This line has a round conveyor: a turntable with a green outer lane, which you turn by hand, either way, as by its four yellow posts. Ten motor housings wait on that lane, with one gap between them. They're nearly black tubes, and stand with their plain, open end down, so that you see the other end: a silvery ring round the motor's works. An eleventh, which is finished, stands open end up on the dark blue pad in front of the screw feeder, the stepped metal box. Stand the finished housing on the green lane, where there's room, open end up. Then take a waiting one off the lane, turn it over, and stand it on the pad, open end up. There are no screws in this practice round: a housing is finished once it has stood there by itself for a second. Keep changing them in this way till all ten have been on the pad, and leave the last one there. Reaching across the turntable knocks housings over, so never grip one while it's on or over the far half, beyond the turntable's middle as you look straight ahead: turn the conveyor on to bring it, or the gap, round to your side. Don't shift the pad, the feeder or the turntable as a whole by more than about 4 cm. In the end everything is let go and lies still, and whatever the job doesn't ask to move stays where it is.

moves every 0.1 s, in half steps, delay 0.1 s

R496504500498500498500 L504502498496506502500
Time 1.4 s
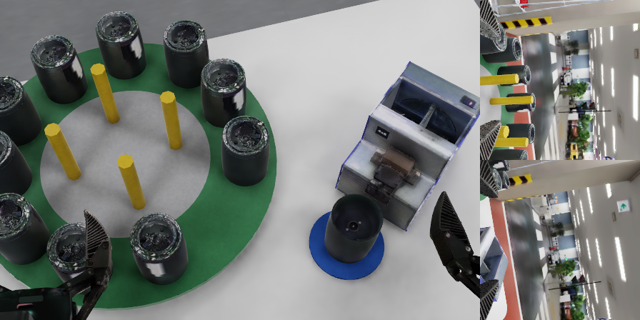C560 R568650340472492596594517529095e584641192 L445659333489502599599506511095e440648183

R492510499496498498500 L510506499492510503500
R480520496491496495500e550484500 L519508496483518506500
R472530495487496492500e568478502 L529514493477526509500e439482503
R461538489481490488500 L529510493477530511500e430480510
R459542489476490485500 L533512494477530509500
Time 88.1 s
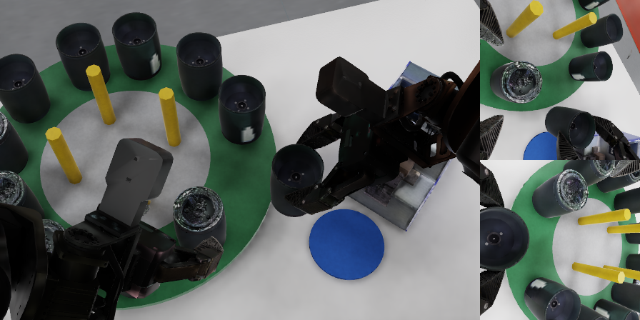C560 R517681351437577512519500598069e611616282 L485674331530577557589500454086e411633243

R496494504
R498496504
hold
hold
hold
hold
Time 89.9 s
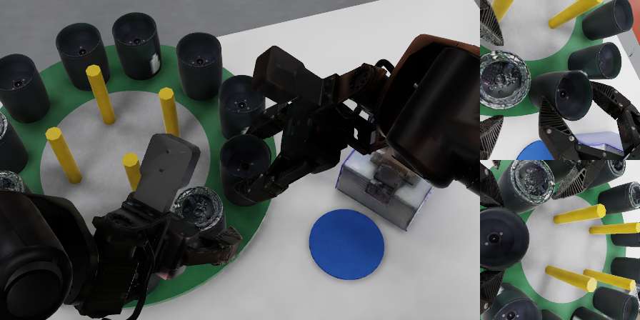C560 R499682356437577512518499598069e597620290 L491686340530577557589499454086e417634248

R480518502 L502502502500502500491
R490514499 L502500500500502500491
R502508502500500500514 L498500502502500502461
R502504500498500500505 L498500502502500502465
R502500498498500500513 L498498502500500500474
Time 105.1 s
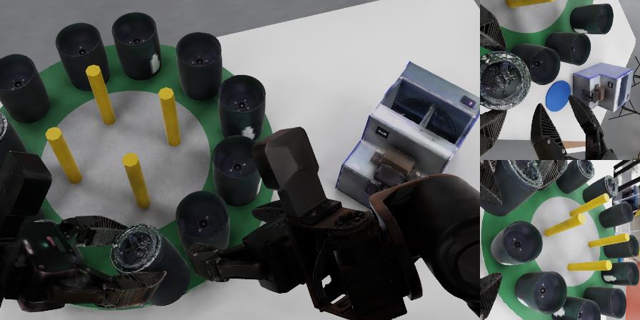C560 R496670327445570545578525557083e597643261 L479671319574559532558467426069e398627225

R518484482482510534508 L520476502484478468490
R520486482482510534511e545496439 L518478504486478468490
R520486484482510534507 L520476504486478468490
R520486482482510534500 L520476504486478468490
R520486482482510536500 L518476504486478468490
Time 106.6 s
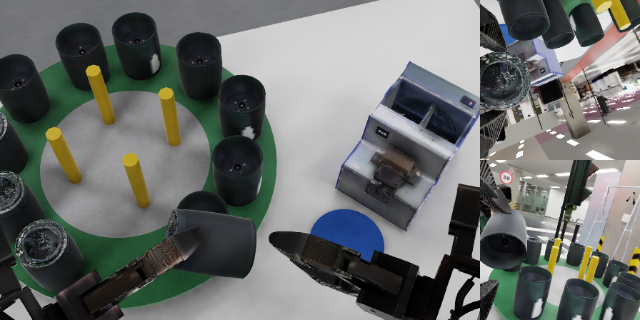C560 R507654317411514543521597512094e607642219 L494656321576510565527405484069e428649200

R517490490483510528500 L512478501486478468490
R517492490485508524500 L514478502486478466490
R515492492490506519500 L512482501487480470490
R513496493492504513500 L510484497489484475490e526496467
R506496497495502507500 L506488497494492485490e494492481
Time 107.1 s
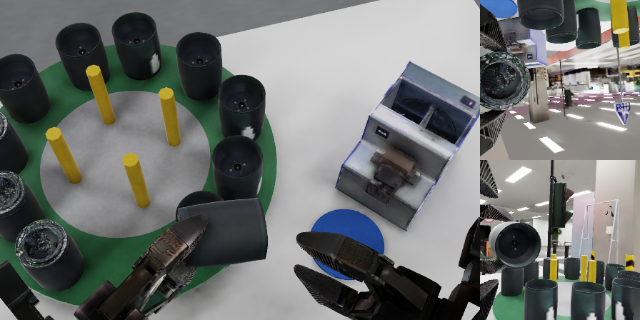C560 R511651315412501548501600501094e605642212 L496652322563501577502400499069e441652191

L507494495499498494490
L504494498
L502492498e490498501
L500492500e490498501
L502492498
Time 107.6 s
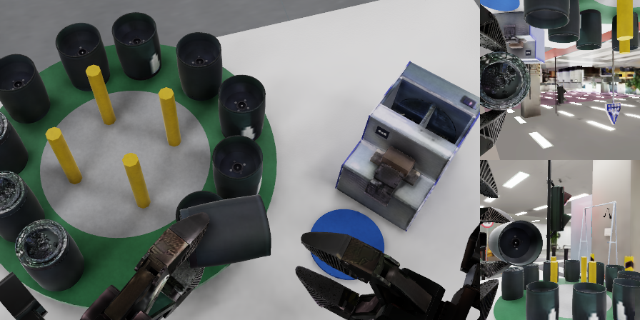C560 R511651315412500548500600500094e604642211 L497652322563501578500400500069e440651189

L502494500
L500496502
hold
hold
hold
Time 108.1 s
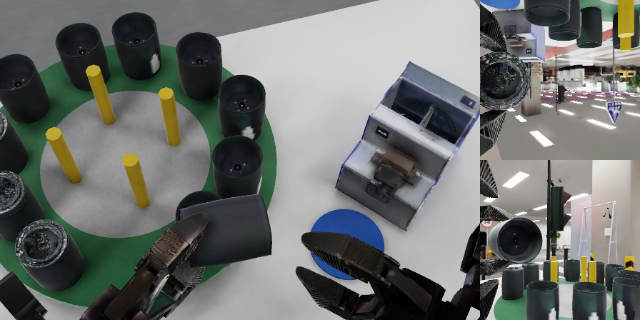C560 R511651315412500548500600500094e604642212 L497652322563500578500400500069e440651189

hold
R487500509
R474502517
R454498529
R442500536 Le476494501
R459496524 Le473494503
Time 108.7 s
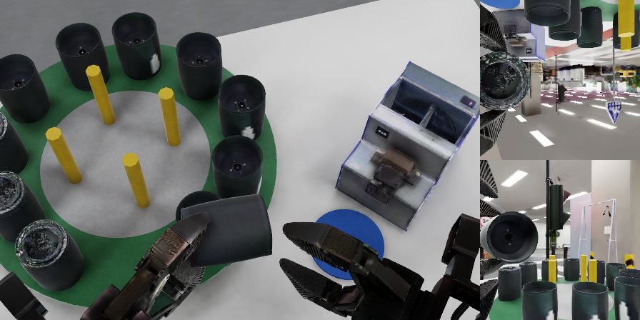C560 R503652320413501548500600499094e601645215 L497652322562499578499400500069e439651189

R472496515502500502478
R474500517502500500478
R479496512502500500460e504504521
R491496507502500500465e514496516
R496498500500498498476 L498500500500500500506
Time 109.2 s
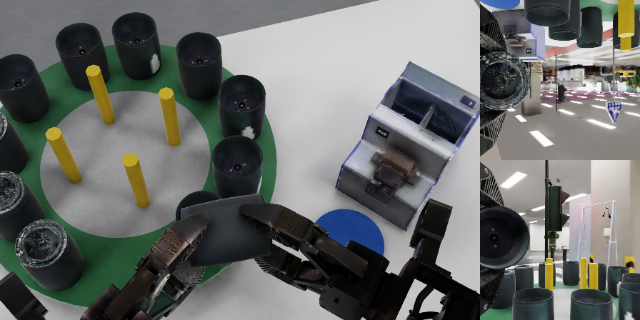C560 R498652323413499549499600500069e597648220 L497652322563500578500400500069e436650190

R498498500500498498478 Le482496502
R500498500502500500478 L496500496500500502518e482494498
R500498500502500500478 L495500491500502502518
R504502502503498494490 L477502475500500502515
R508500503503498488490 L460506459500500502507
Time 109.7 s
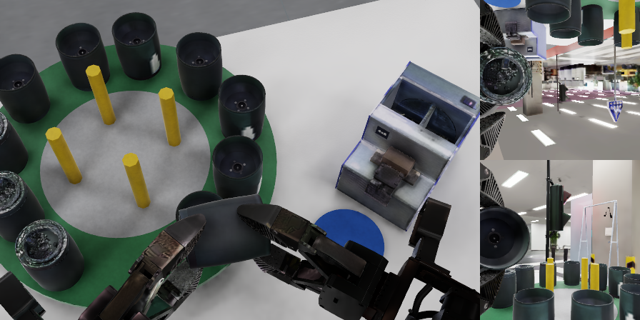C560 R498652322412501548501600500069e600647222 L496651320563499577500400499085e432648189

R523498511511496477490 L454506465505506511500
R534498516516494470490 L452506480510510521500
R544496523518494464490 L454504511513512530500
R546494521518492464490 L462502532516516534500
R550496524518492464490 L463496544518516534500
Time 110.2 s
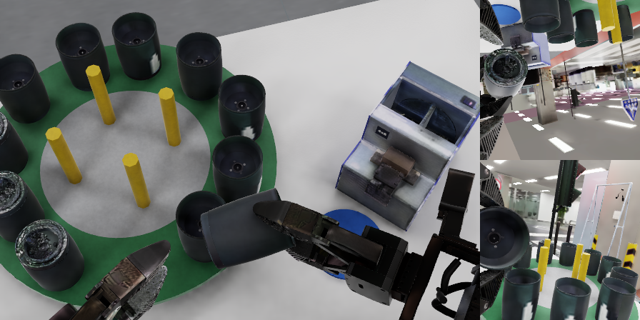C560 R507655326413521544529595511069e608642228 L487651316571504570517402489087e420643191

R552500524518492464490 L462494548518516534500
R552510524518492464490 L464498548518516532500
R552518524516492464490 L464502548518516532500
R552528524516492464490 L467508545516518534500
R551536526516492464490 L467510543516518534500
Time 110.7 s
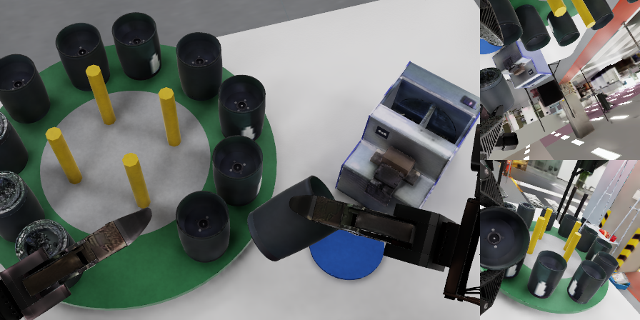C560 R520660331421544543557578526069e619635237 L479651327579516560541414469087e408638209

R548546524516492466490 L467512543518516532500
R542552519516492466490 L469516539516514532500
R523534509508496479490 L481512524510508519500
R519532508508494479490 L481512522512510519500
R527546513514492469490 L477526526515516528500
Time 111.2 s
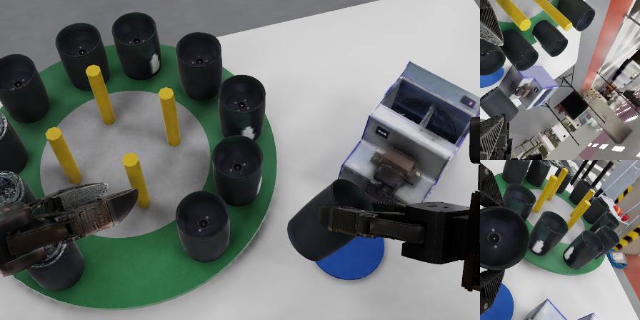C560 R530672335433559545574556537069e623630242 L474654334581527552554431452087e402632222

R527550513516492464490 L472524533516516534489
R523548511514492463490 L476524532516516534489
R513540506514490465490 L479528526516518532480
R511536507516490466490 L479530526516518532485
R504530502516490466490 L479530522516516532480
